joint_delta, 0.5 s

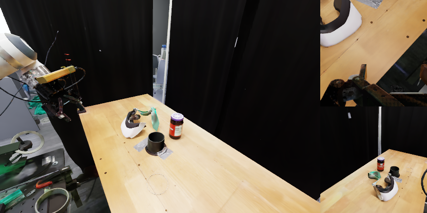R joints 33 -10 28 -154 -44 133 -41, 278 281 169, 47 -32 -82, -67 -74 -10, 83. Camera 320 -324 480, 48 75 -46, 85 -52 4

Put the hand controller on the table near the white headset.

R619375483410660523300488
